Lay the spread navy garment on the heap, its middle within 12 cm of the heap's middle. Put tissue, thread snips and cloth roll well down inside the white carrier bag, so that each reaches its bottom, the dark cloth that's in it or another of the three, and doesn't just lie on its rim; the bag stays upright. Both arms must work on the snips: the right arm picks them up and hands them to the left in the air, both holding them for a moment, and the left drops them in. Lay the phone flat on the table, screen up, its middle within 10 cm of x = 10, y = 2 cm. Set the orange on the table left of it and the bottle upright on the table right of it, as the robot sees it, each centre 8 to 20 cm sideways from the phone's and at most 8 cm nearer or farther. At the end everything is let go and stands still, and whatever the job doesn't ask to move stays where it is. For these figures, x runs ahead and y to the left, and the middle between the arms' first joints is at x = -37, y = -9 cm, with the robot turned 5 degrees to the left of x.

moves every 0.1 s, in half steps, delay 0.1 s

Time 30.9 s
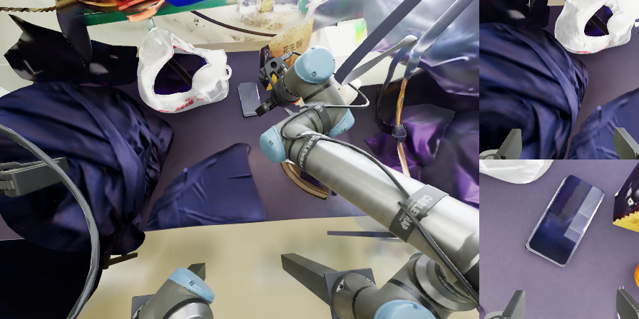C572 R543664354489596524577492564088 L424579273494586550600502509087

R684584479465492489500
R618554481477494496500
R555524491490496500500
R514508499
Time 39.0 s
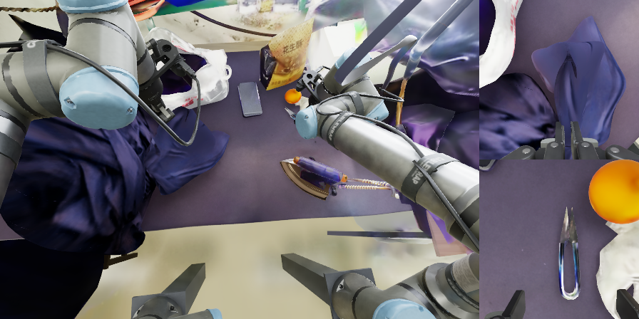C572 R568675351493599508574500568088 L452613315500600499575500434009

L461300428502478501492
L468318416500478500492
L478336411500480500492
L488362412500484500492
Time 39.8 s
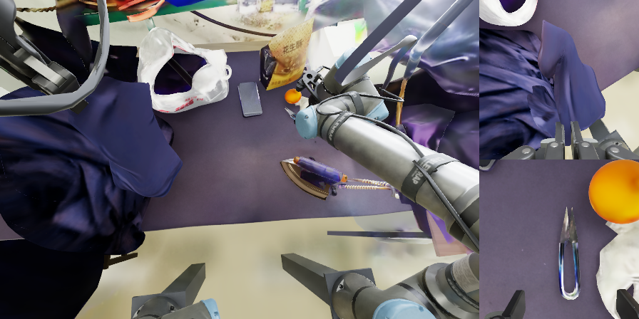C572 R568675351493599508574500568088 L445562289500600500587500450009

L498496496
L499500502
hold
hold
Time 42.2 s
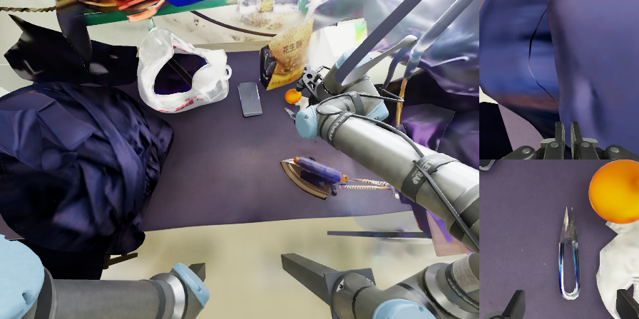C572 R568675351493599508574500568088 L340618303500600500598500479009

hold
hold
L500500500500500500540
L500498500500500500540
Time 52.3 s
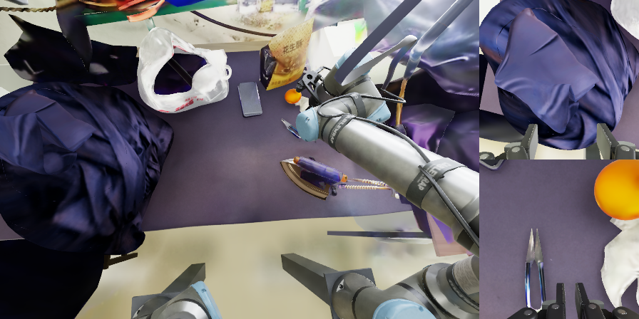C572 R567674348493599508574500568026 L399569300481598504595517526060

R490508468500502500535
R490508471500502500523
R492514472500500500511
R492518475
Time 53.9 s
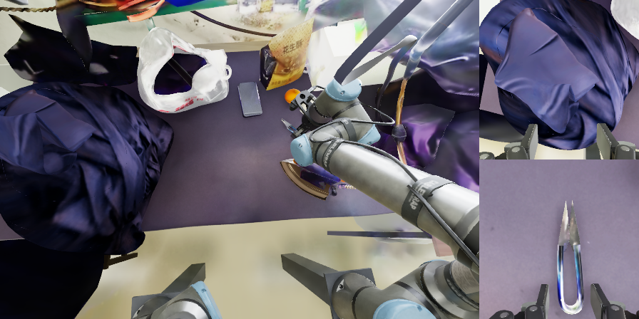C572 R564683338493599508574500567030 L399569300481598504595517526060

R500502500500500500471
R500502497500500500475
R501502498500500500475
R500502500500500500475
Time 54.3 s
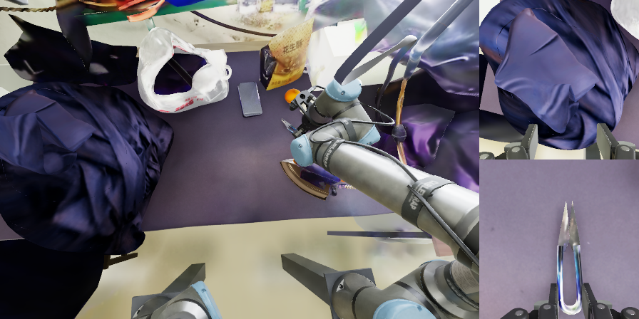C572 R564683338493599508574500567026 L399569300481598504595517526060

hold
hold
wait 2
R501490498
R501478498
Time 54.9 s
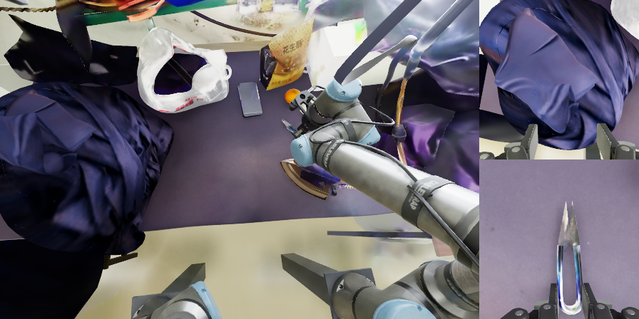C572 R564683338493599508574500567025 L399569300481598504595517526060

R500466500
R497462503
R499462502
R499474502
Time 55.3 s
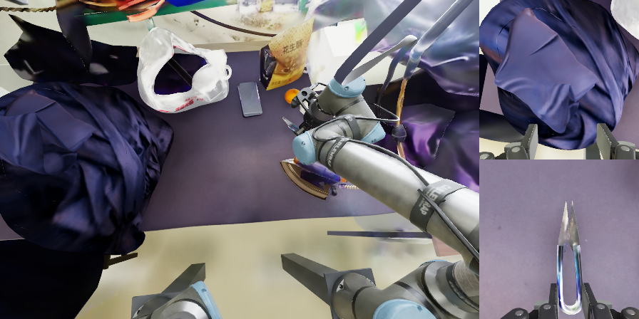C572 R564678337493599507574500567025 L399569300481598504595517526060

R499486502
R499496502
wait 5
R495500503
R481500510507500501490
R459498518514500502490
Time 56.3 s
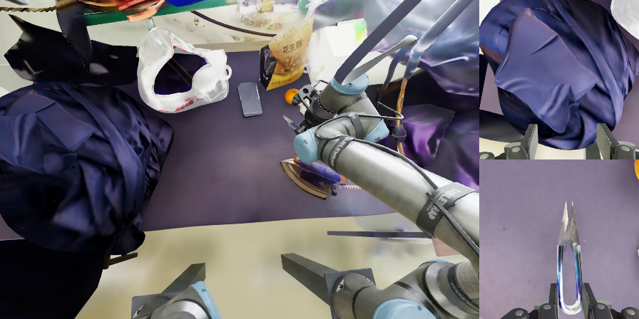C572 R563675338493599509574499567025 L399569300481598504595517526060

R437498523523500504490
R416494526528500507490
R400490526534500510490
R386480522538500514490
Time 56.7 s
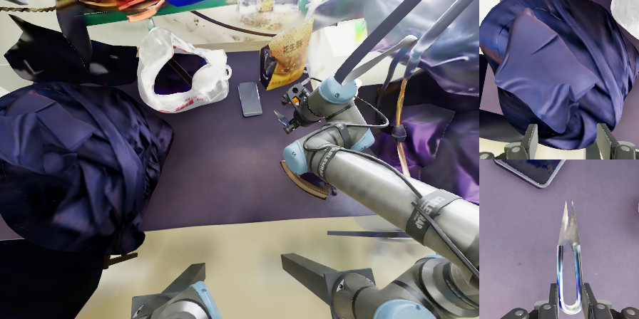C572 R549674343489596526575491566025 L399569300481598504595517526060

R374472515540500518490
R368462505540500523490
R367454494539502528490
R370444481537502531490
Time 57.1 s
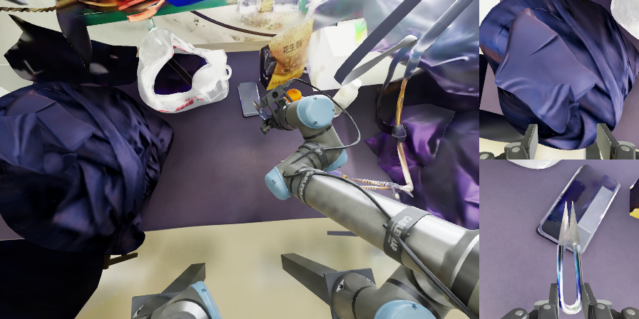C572 R526666345476584550576485563025 L399569300481598504595517526060

R375438469534502534490
R385436459532502537490
R399436453529502537490
R414440450523502535490
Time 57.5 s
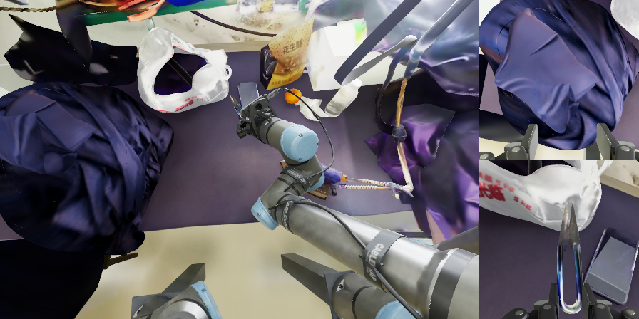C572 R504654339460564566580490559025 L399569300481598504595517526060

R432446451518500531490
R448456457514500527490
R464466465509500520490
R479480478505500512490
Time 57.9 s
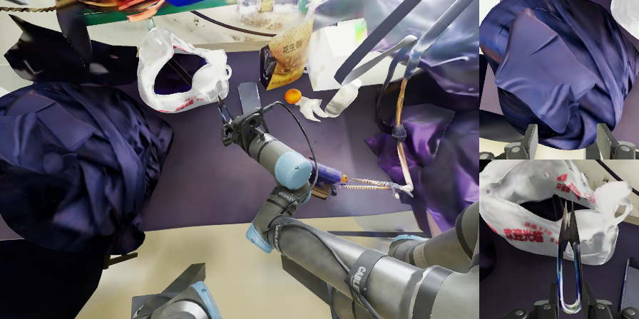C572 R493645331450549572582499558025 L399569300481598504595517526060

R492494488
hold
R501504498
R502504501
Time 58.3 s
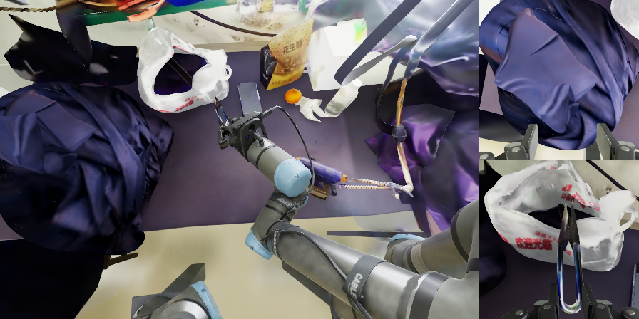C572 R492643329449547572581500558025 L399569300481598504595517526060

R502504501
R502504501
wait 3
L508508509498498499500
L532528537499496492500
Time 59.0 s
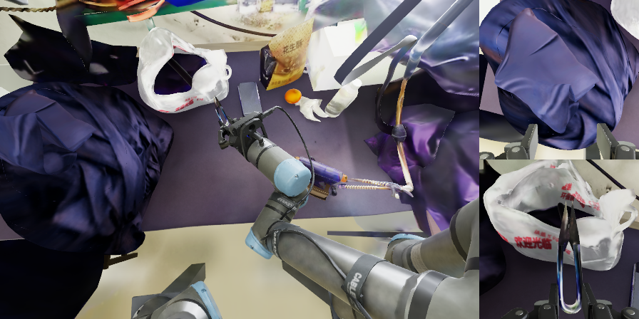C572 R492644329449547572581500558025 L399569300481598504595517526060

L569558573496492483500
L608588605493488474500
L646614621487482469500
L680632624481478466500
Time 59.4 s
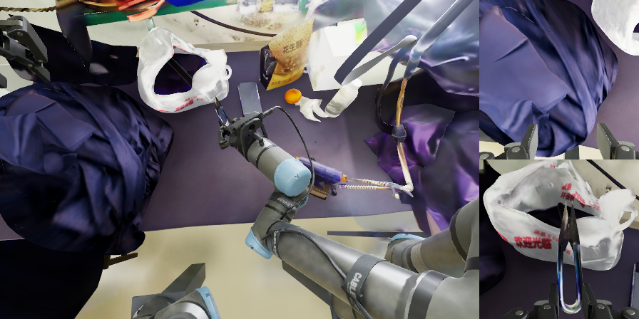C572 R492644329449547572581500558025 L416583316495600499594505532060

L709644614473474467500
L728650598467474470500
L730648574464474475500
L719638549463476482500
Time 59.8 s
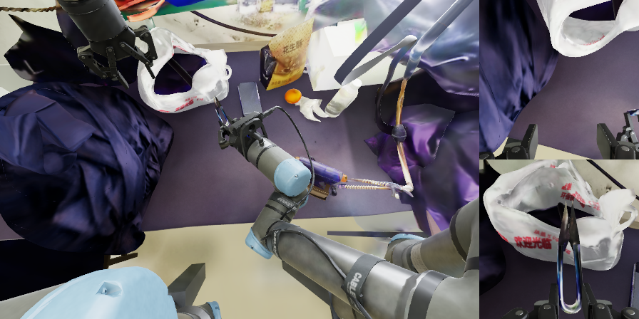C572 R492644329449547572581500558025 L455609334516597481588495547060

L693620528466478488500
L653594513472484493500
L596560504483490496500
L541526500491496498500
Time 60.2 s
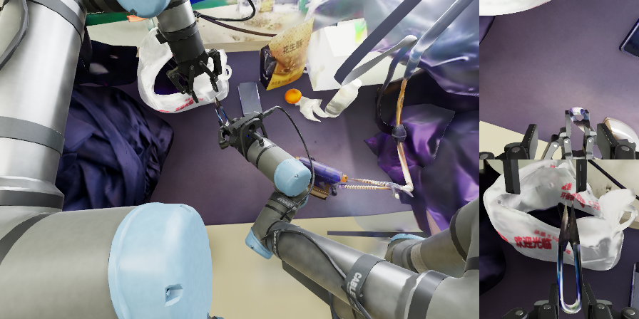C572 R492644329449547572581500558025 L485627338524591466582500557060

L510508500
hold
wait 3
L504510495
L508520491
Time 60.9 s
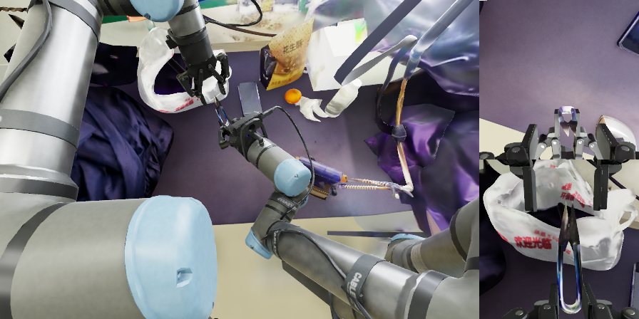C572 R492644329449547572581500558025 L486628338525591465582500558060

L512528486
L514526486
L514526486
L514524486
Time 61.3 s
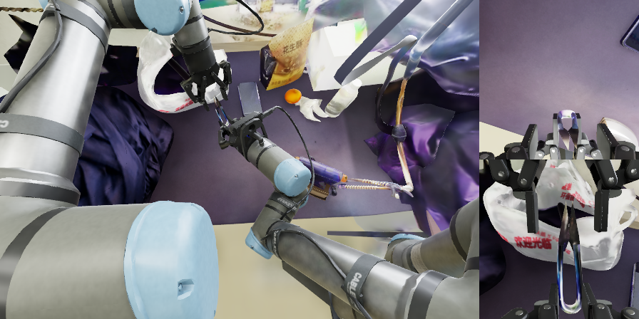C572 R492644329449547572581500558025 L488634335525590465582500558060

L512524486
L513524485
L509516489
L507506495500500500460
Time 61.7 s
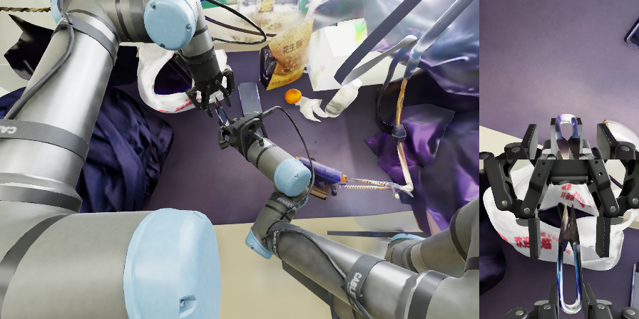C572 R492644329449547572581500558025 L491639333525590465582500558060

L500498500500500500460
L500498500500500500460
L500498500500500500460
L500498500500500500473
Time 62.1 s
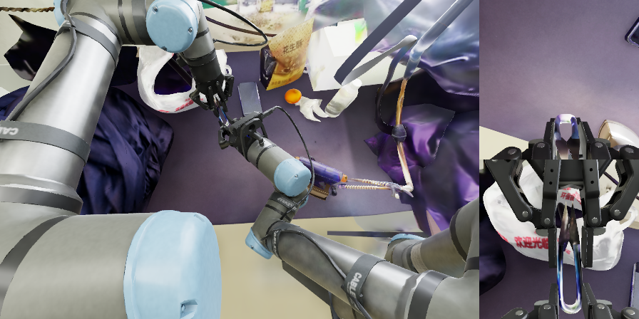C572 R492644330449547572582500558025 L491638333525590465582500558023

L500498500500500500477
L500500500500500500477
L500500500500500500477
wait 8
R498500499500500500520
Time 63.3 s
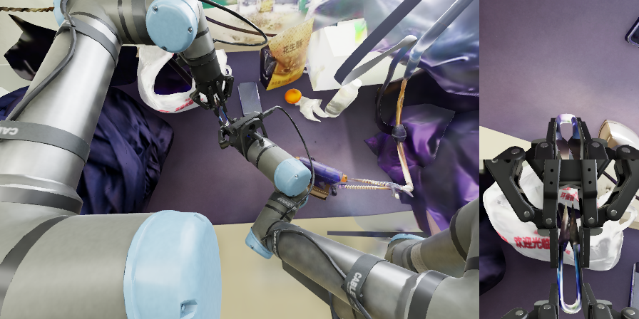C572 R492644330449547572582500558025 L491638333525590465582500558023

R498500499500500500520
R500500500500500500520
R500500500500500500513
hold
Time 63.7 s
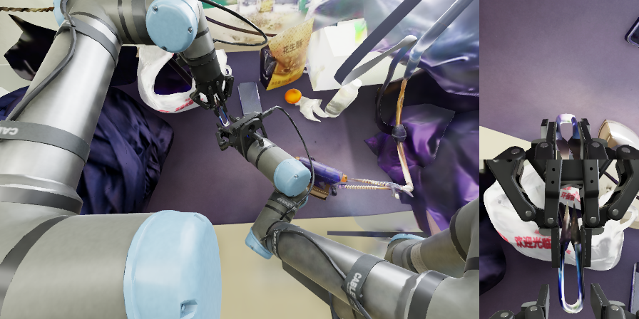C572 R492644329449547572581500558045 L491638333525590465582500558023

hold
hold
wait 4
R500500500500500500540 L495492503
R500500500500500500540 L491484505
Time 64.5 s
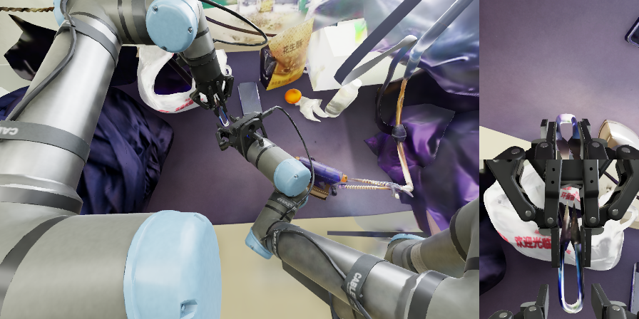C572 R492644329449547572581500558046 L491638333525590465582500558023

R500500500500500500540 L488480508
R500500500500500500529 L489486507
R500500500500500500517 L489488507
R500500500500500500505 L491488505
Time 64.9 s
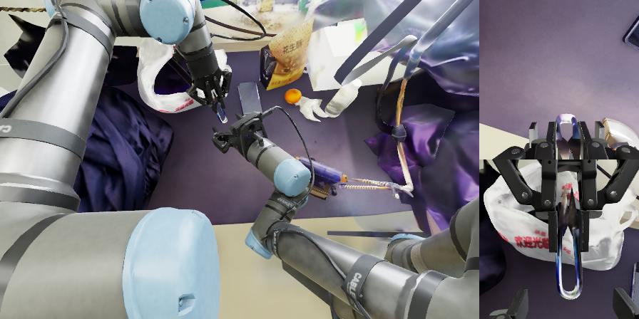C572 R492644329449547572581500558088 L489635334525591465582500558023

L491488505
L491490505
L492492504
L492494504
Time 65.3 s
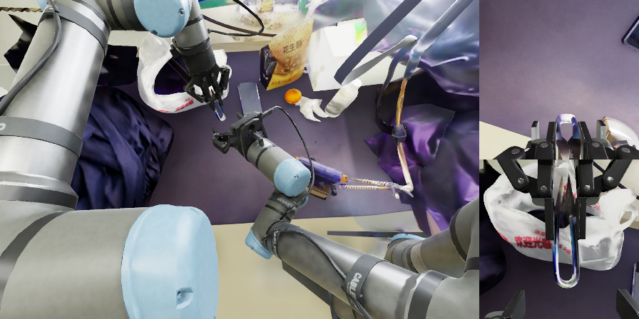C572 R492644329449547572581500558087 L487632335525591465582500558023

L495494503
L495494503
L495494503
L493496502
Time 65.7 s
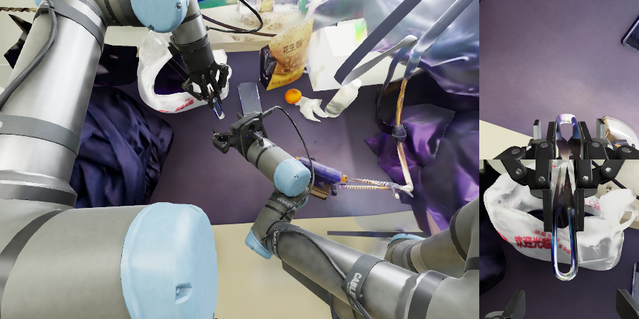C572 R492644329449547572581500558087 L487631336525591465582500558023

L493498502
L496498502
L496496502
L496496502
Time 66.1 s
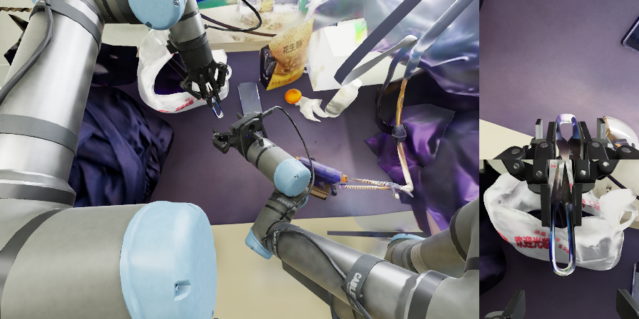C572 R492644329449547572581500558087 L486630336525591465582500558023

L496498502
L496498502
L496498502
L496498502
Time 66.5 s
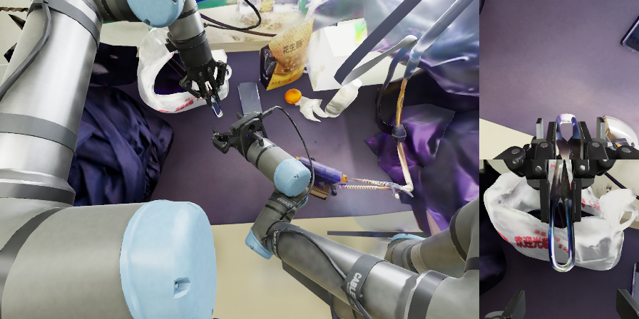C572 R492644329449547572581500558087 L485629336525591465582500558023

L496498502
L496498502
L495496503
L496498502
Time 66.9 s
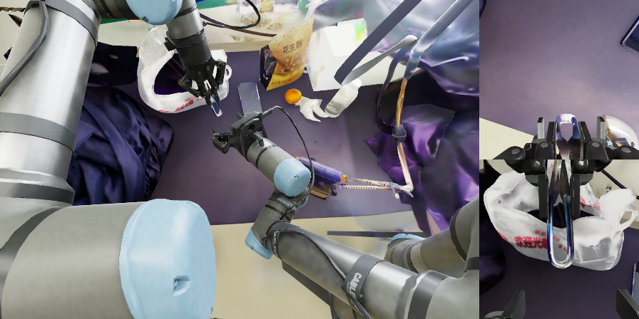C572 R492644329449547572581500558087 L485628337525591465582500558023

hold
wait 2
R503502505
R509510520497500495500
R521522543493500486500
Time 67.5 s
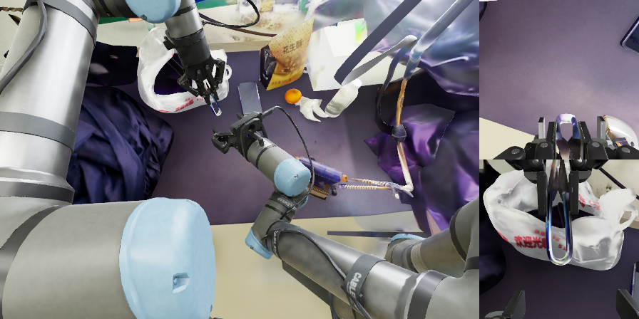C572 R492644330449547572581500558087 L485628337525590465582500558023

R536534566489500478500
R553544583488500474500
R569550596485500472500
R586552603480498471500
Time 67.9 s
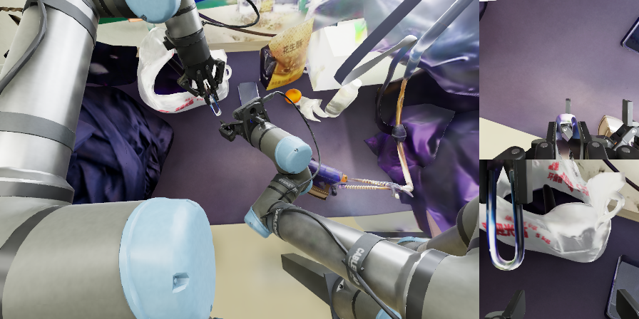C572 R501652344457560568581492558087 L485628337525590465582500558023

R605552605476498470500
R620552602473498473500
R632548594471498476500
R641542584470498480500
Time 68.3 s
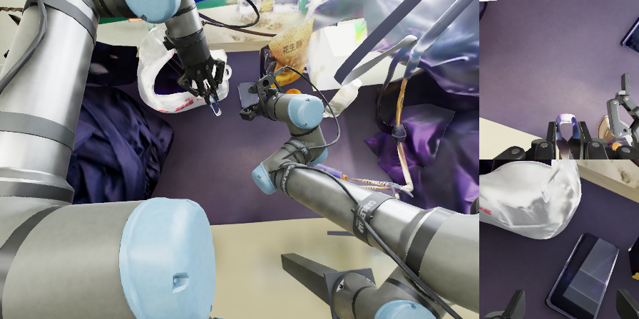C572 R521661362469577556578487561087 L485628337525590465582500558023

R647534570467498483500
R645528558469498487500
R638520544471498491500
R622514531474498497500
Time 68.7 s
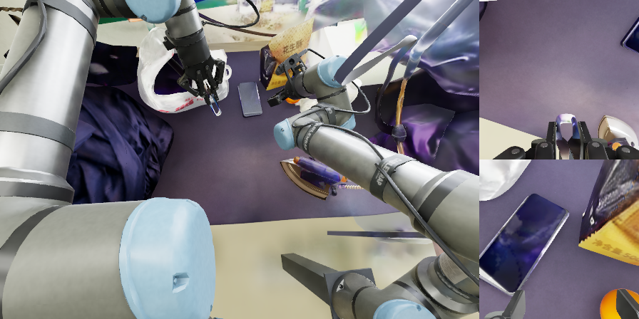C572 R548667374476589539576493564087 L485628337525590465582500558023

R604508522479500501500
R579504514484500500500
R549502507490500500500
R520500504
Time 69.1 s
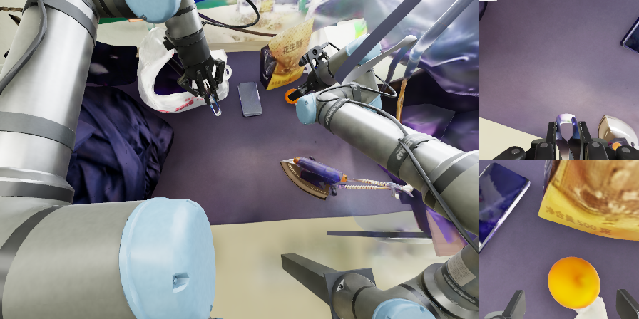C572 R563668377476593529576500565087 L485628337525590465582500558023

R504500501
hold
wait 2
L499504502502500504490
L496516505505500512490
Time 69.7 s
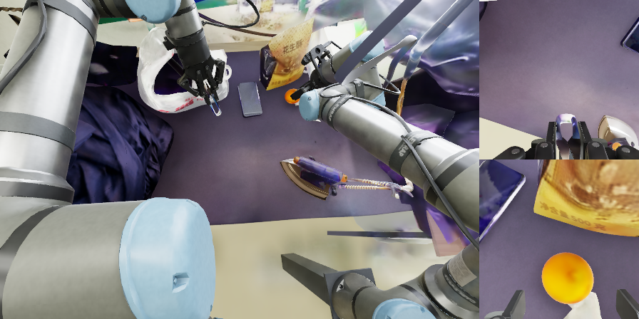C572 R564668377476593528576500565087 L484629337524591465582500558023

L492532509509502523490
L487540515516504534490
L484546523521504543490
L482544532529502550490
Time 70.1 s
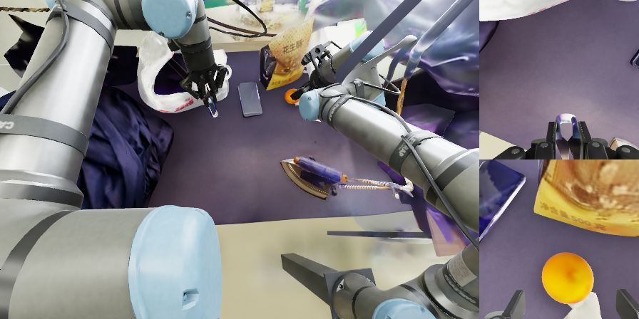C572 R564668377476593528576500565087 L482636340506596473582511557023

L484538538536500553490
L484524541543498554490
L490508541549494554490
L495492537552492551490
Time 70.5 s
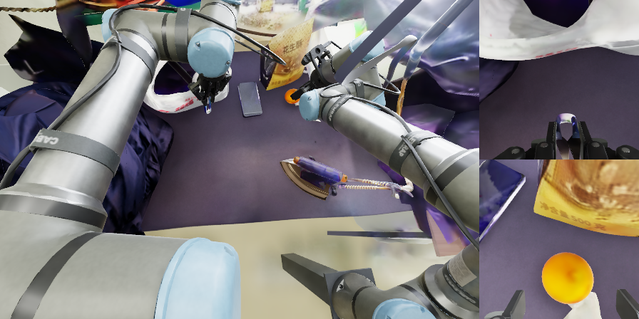C572 R564668377476593528576500565087 L478642347473596497575523562023

L501478530554490545490
L505468522553488539490
L505460512551488532490
L509460505544490526490
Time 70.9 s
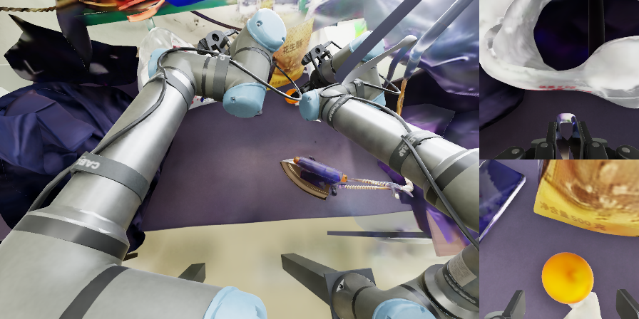C572 R564668377476593528576500565087 L478638352448582524564519574023

L508464499533494517490
L507474498521496509490
L504486498510498503490
L503492500
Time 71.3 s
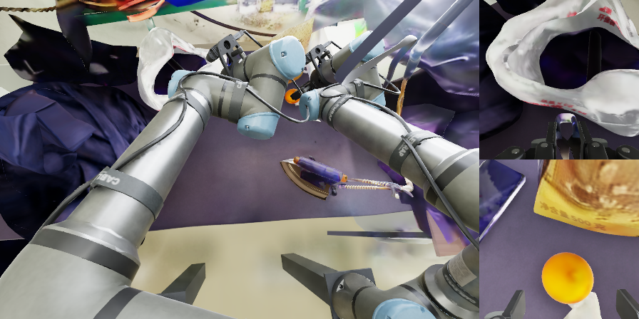C572 R564668377476593528576500565087 L479634352441573534561512579023

L503496500
L501496498
L501496498
L501496498
L503496500
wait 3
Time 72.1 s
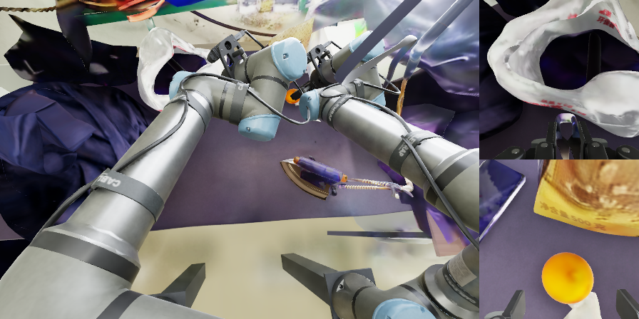C572 R564668377476593528576500565087 L479633351441573535561512579023

hold
L483506520503498503490
L438526568508496509490
L375556625513490519490
L321584650514486527490
L297598638514482530490
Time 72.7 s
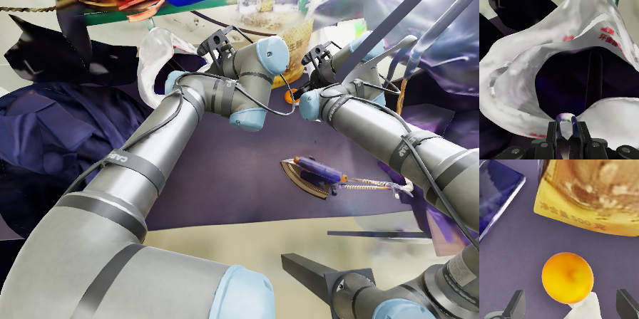C572 R564668377476593528576500565087 L461640369432564537555511582023

L310594600511482527490
L365568559507486519490
L434536523502492510490
L482512506
